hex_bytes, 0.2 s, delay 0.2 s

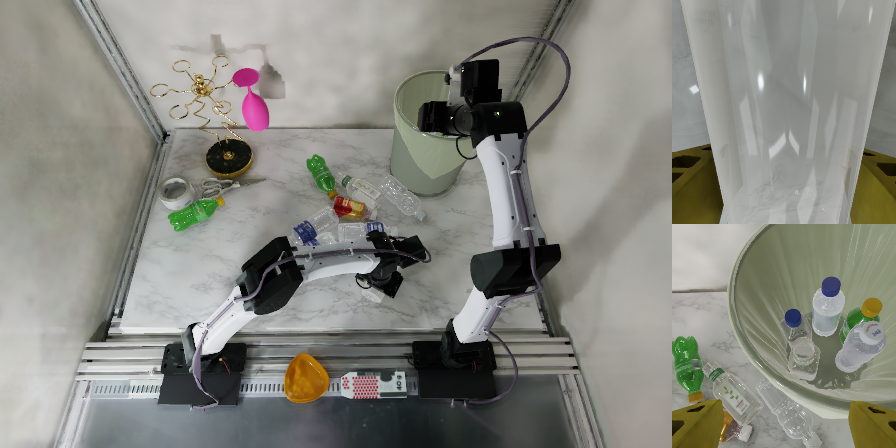R 242 607 625, -11 69 71, 99 11 5, 62. L 122 940 355, 7 99 12, 86 0 -50, 57. Camera 965, 1 87 50, 100 -1 0

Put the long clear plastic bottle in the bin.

7B37677D388D7D882056A8767DE6B87EC88D8267EE
